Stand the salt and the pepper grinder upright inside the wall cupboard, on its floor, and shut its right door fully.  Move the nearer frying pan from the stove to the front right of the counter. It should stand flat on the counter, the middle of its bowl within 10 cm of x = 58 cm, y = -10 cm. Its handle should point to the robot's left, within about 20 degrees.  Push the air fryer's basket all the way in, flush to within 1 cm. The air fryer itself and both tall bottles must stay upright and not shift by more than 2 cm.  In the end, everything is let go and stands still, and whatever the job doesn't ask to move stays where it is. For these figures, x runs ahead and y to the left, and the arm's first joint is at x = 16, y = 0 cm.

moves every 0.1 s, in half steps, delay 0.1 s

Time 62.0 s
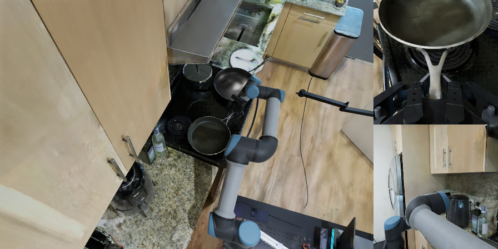C560 R572863474452577458434500575016

R482424401498566503490
R490446397499572504490
R491462395499578504490
R494470395498580506490
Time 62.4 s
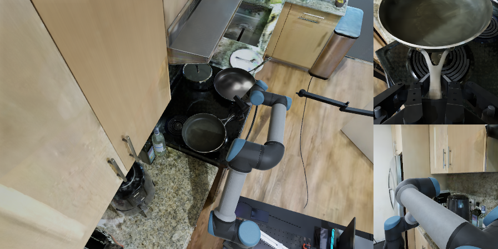C560 R571854462442577472456500590016

R490476397498580506490
R485480398498582506490
R477482398499582504490
R471486400501582506490
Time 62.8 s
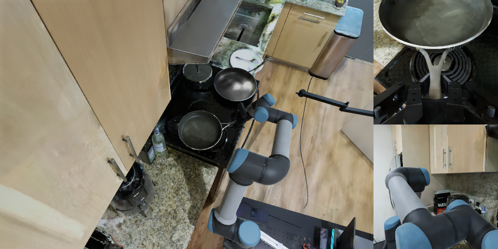C560 R570851450435576493489500599016

R462488402501582506490
R455490401501580506490
R447490403501580506490
R440492402501580506490
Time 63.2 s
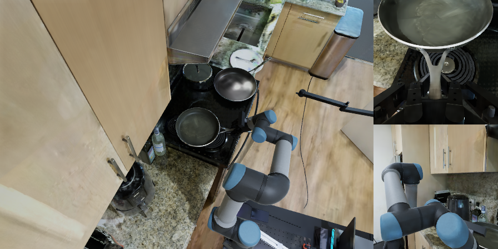C560 R565849438436575516523499597016

R431494404502580504490
R424494404502582504490
R415496402502582504490
R408498402502582504490
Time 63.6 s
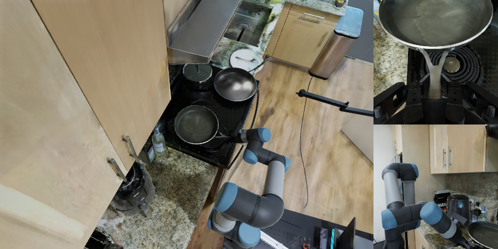C560 R557849426444575537554499584016

R403502396502580504490
R397504389502580504490
R392506380502580504490
R389508373502580504490
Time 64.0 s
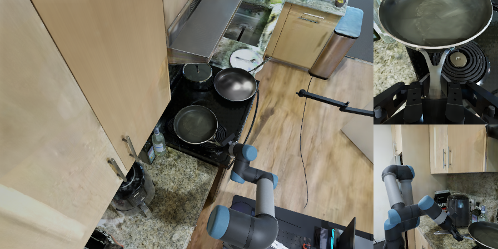C560 R546849414460575553579500561016

R388510365503578502490
R387510362503576502490
R388512361503572502490
R391512360503570502490
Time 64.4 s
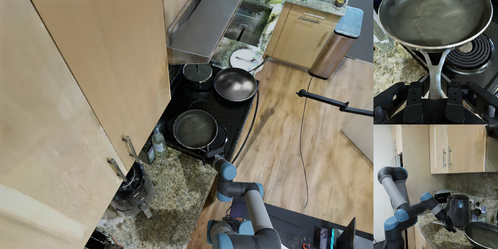C560 R532852397479575562595500532016

R392514359503566502490
R392516359500562503490
R392518356502560501490
R389518356500558500490
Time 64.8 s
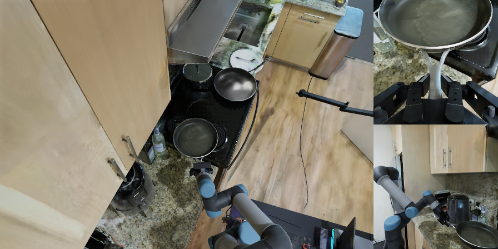C560 R519854380496576565600501505016

R389520356500556500490
R389520356500554500490
R389520356500554500490
R390522355500554500490
